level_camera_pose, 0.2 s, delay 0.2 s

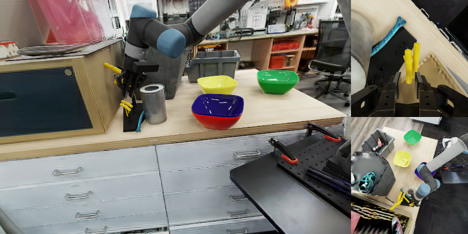R -206 234 646, -39 91 11, -67 -20 -72, 21. Camera 397, -4 48 87, 100 8 0
R448559411461591511433480428021

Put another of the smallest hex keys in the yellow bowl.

R446565412461591511433480428021
